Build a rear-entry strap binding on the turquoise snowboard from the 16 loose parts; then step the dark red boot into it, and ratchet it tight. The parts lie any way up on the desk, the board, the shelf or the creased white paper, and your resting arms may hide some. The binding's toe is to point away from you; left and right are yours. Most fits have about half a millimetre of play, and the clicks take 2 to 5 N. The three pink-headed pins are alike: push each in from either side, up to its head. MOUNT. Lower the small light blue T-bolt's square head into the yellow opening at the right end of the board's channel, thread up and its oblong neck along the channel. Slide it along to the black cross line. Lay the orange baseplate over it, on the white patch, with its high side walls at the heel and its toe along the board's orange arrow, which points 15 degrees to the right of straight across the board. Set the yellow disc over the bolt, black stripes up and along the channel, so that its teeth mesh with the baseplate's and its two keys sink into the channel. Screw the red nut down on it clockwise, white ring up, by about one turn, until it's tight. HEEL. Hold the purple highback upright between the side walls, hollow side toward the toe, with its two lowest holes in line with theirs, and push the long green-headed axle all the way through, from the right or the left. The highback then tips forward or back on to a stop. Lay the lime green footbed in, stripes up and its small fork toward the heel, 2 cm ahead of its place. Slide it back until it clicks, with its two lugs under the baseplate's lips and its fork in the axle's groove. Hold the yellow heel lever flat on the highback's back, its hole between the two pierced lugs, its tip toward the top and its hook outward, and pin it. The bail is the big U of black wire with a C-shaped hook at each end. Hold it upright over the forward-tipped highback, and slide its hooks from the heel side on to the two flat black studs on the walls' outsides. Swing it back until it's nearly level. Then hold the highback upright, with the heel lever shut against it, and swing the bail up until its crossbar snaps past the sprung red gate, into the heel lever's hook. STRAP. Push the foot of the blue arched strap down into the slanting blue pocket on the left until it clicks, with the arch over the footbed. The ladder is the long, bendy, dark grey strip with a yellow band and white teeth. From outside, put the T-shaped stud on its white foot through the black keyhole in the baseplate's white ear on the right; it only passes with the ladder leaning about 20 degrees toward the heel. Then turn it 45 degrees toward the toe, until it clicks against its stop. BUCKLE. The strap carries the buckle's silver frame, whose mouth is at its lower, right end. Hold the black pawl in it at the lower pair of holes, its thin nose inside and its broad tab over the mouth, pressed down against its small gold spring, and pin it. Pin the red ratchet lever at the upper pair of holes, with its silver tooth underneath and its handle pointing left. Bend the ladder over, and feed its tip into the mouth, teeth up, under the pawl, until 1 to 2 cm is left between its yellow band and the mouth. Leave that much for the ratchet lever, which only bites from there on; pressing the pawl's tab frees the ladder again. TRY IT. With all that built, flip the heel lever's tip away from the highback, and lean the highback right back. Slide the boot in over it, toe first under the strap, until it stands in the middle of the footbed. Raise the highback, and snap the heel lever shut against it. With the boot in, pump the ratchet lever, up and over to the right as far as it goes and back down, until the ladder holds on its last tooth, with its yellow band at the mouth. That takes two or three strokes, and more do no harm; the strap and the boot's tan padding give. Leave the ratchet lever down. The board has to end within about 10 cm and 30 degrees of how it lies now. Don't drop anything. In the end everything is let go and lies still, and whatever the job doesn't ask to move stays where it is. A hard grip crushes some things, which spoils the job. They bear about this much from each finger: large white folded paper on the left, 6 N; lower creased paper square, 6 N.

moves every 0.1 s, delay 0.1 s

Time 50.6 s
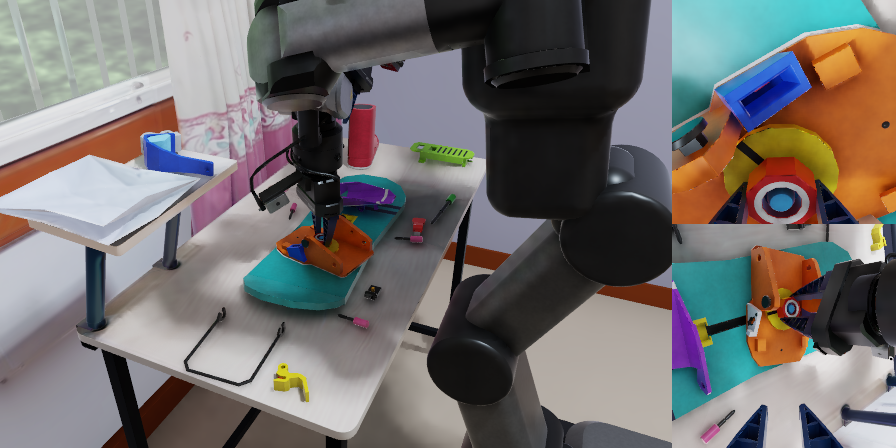C529 R502592522484576437454437437017e577522560 L492639480501600500459500591034e483535422

L500500500
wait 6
L500500500500500500514
L500500500500500500510
L500500500500500500508
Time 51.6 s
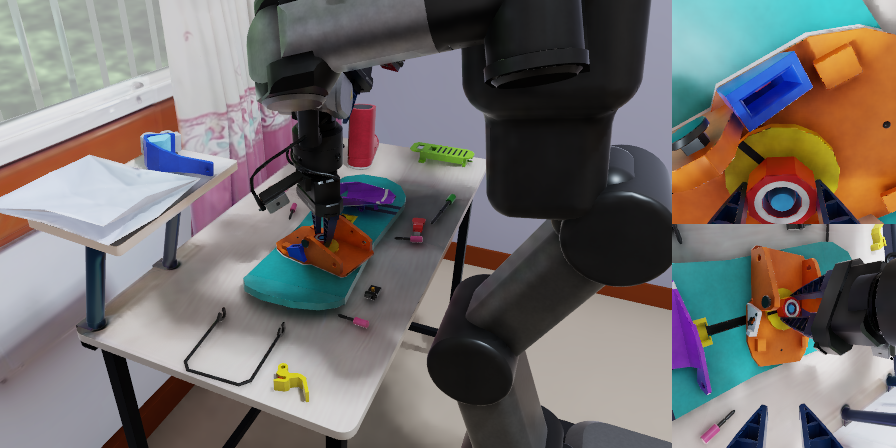C529 R502592522484576437454437437017e577522560 L492639480500600500458500591035e483535422

hold
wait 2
L500496500
L500492500
L499491501500486500500
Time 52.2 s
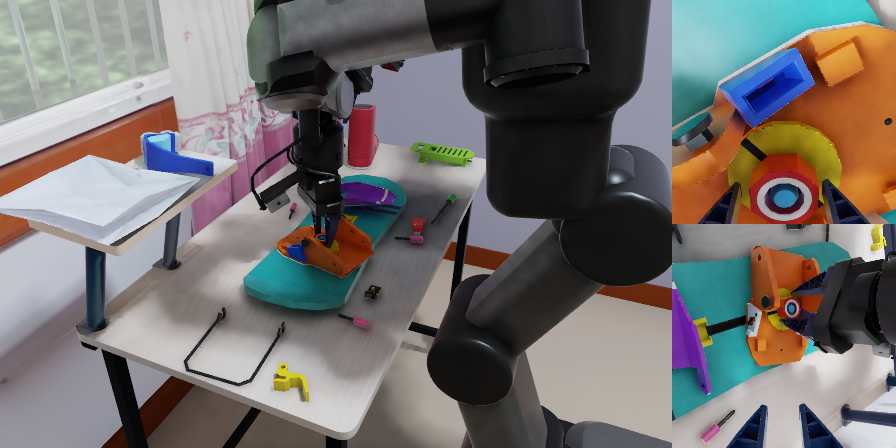C529 R502592522484576437454437437017e577522560 L492638480500600500459500591043e483535422

L499492501500473500500
L499495500500461500500
L499497500500452500500
L500498500500450500500
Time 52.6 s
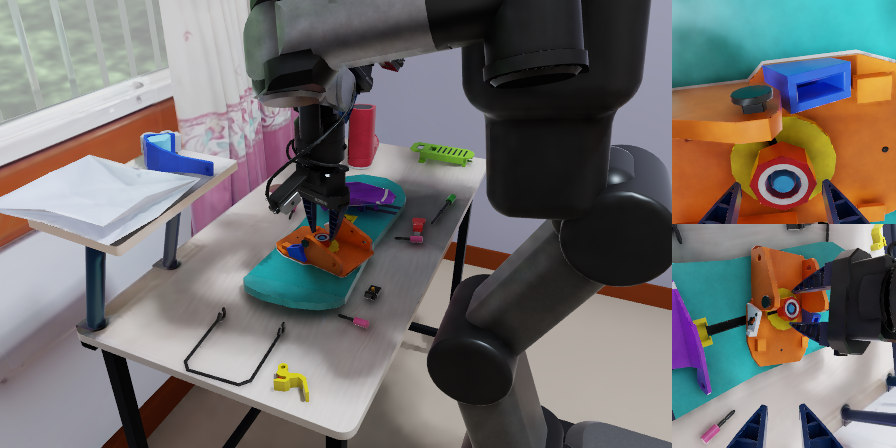C529 R502592522484576437454437437017e577522560 L492635480500600500421500561043e482534421

L500498500500450500500
L500499500500450499500e502514493
L500499500500450499500e503515493
L502500501501449499500
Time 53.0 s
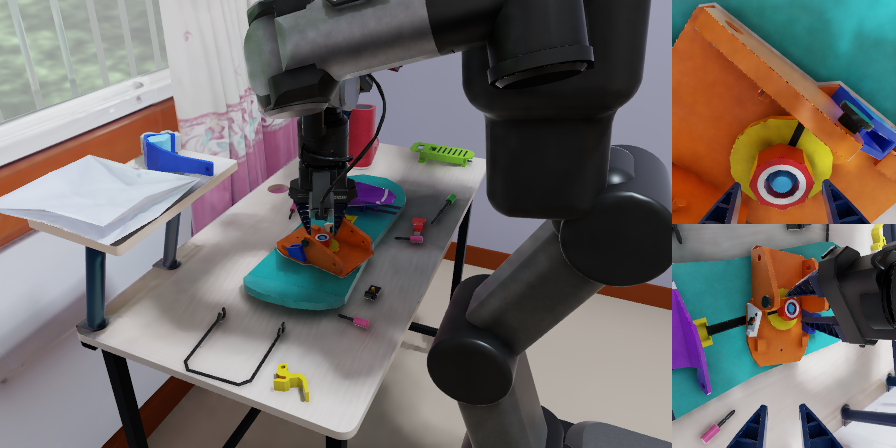C529 R502592522484576437454437437017e577522560 L492635479500600500401500487043e483537419

L502500502501450500500
L502500501500450499500
L502500501500450499500
L500500501500449500500
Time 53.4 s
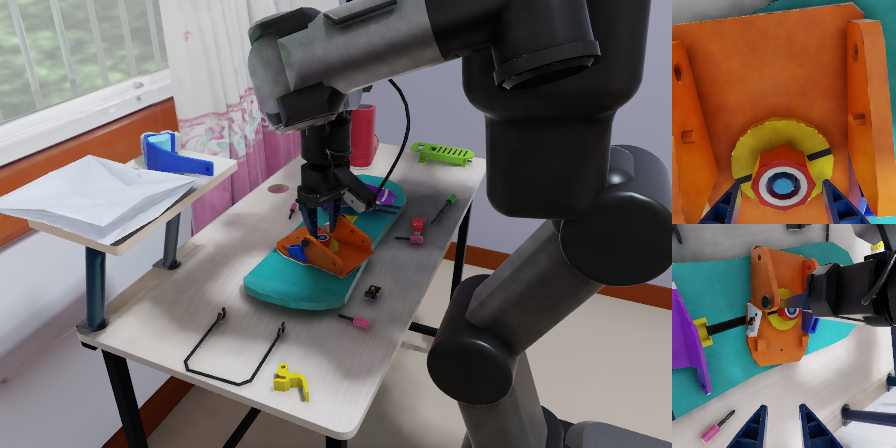C529 R502592522484576437454437437017e577522560 L492635480501600500432501427043e484541418

L501501501500450499500
L501501501500450499500
L500500501500449499500e502499505
L501500501500450499500e500497505
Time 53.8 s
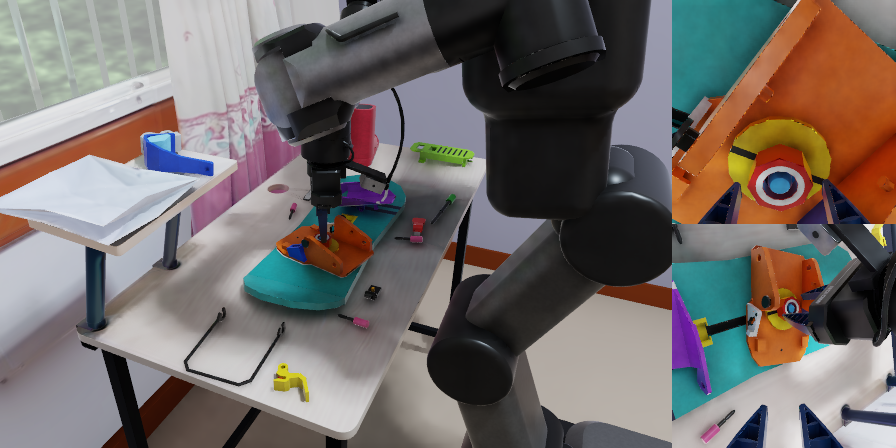C529 R502592522484576437454437437017e577522560 L492635480501600501515500401043e486545419

L498500500499451500500
L500500500499450500500
L501500501500450500500
L501505501500465499500
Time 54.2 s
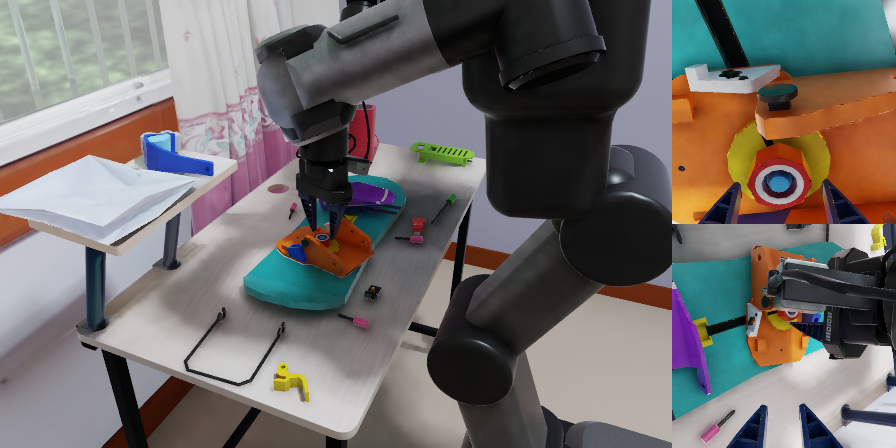C529 R502592522484576437454437437017e577522560 L492635480500600500580500440043e487545420

L500509501500479499500e499496504
L500510500500489500500e498492505
L497509498
L498506498
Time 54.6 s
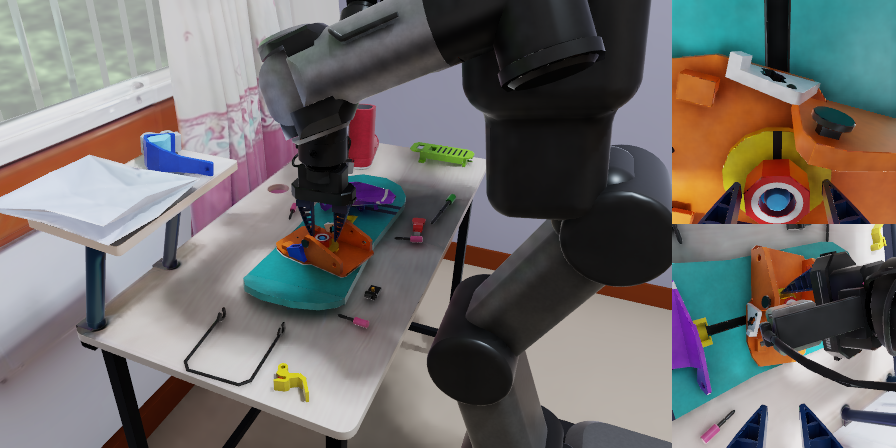C529 R502592522484576437454437437017e577522560 L492638480501600501594500465043e487545421

L500502500
hold
hold
L501501500500500500460
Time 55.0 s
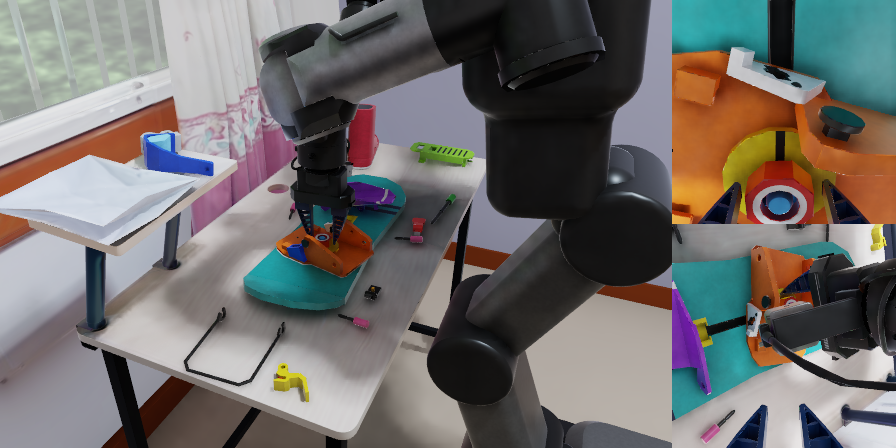C529 R502592522484576437454437437017e577522560 L492639480500600500594500465043e487546421

L501502500500500500460
L501502500500500500468
L501502500500500500468
L501502500500500499468
L501502500500523499490
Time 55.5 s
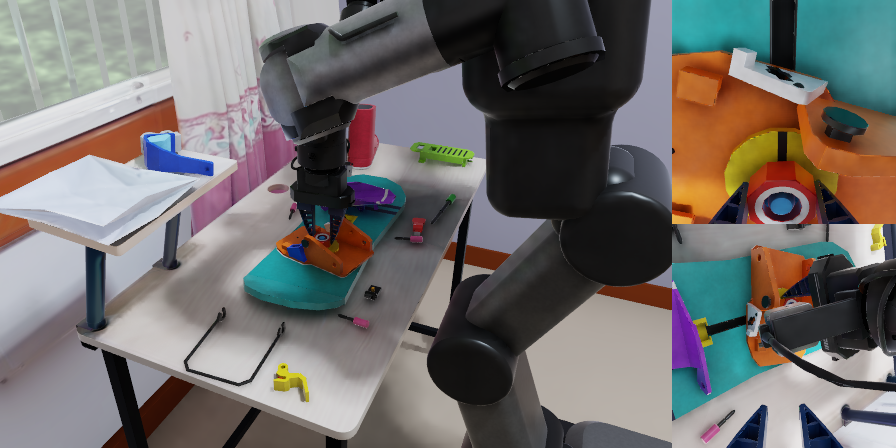C529 R502592522484576437454437437017e577522560 L492639480500600500594500465034e487545421

L501501500500545500490
L501500499500550501490
L501499499500550500490
L501499499500550500490
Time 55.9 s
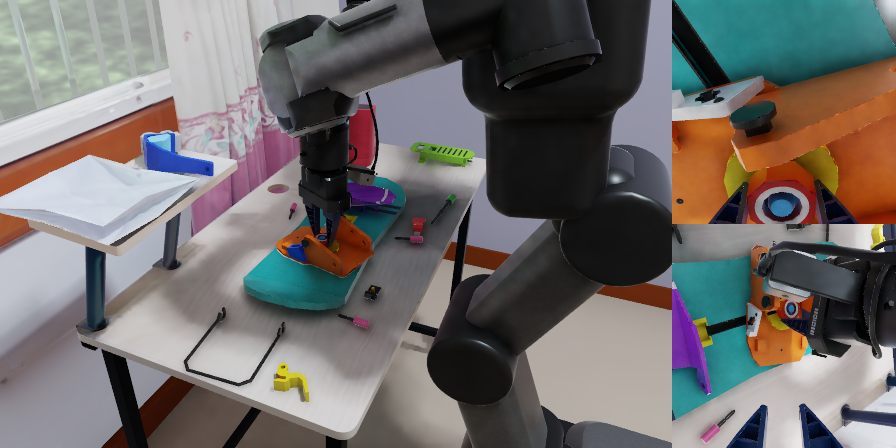C529 R502592522484576437454437437017e577522560 L492639480500600500554500416034e487543422

L500501500501550500490
L500502500500550500490
L500503499500549500490
L500502499500550500490
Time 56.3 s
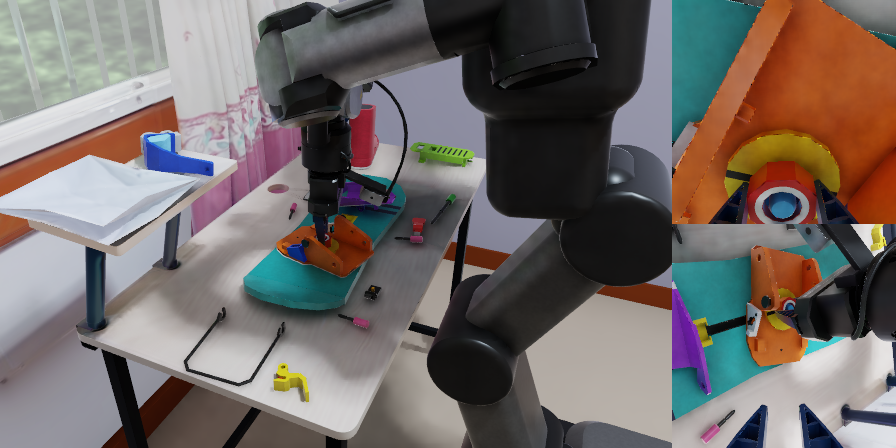C529 R502592522484576437454437437017e577522560 L492639480500600500479500402034e485540422

L500501499500550500490
L500500499501550500490
L500499500501550500490e497500495
L500499499500549500490e498501496
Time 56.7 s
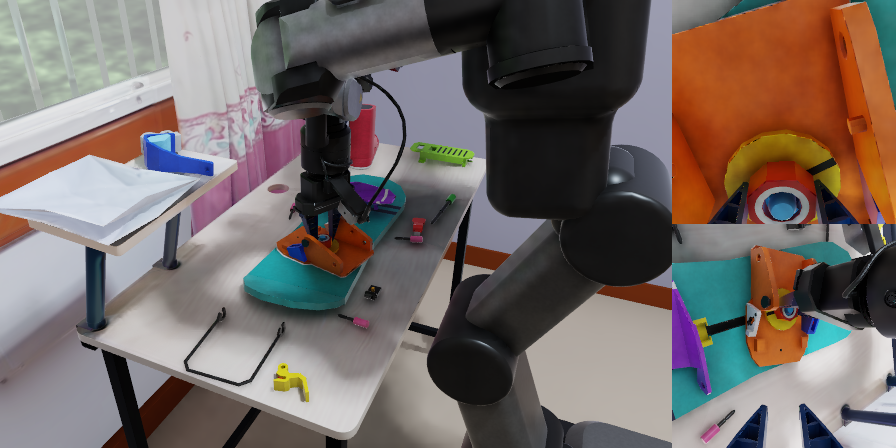C529 R502592522484576437454437437017e577522560 L492640480500600500416500446034e484538422

L500501500500549500490
L500502500500549500490
L501502500500549500490
L501502500500550500490
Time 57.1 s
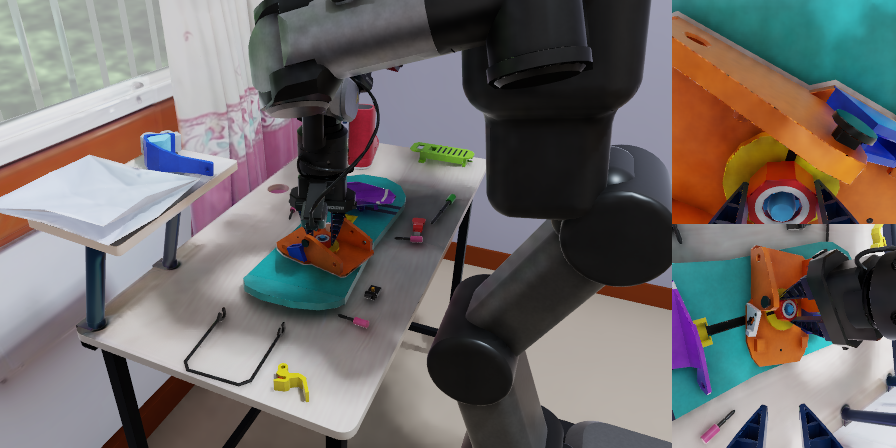C529 R502592522484576437454437437017e577522560 L492640480500600500402500520035e484537421

L500500500500500500466
L500500500500500500465
L500500500500514500465
L501500501500505500465
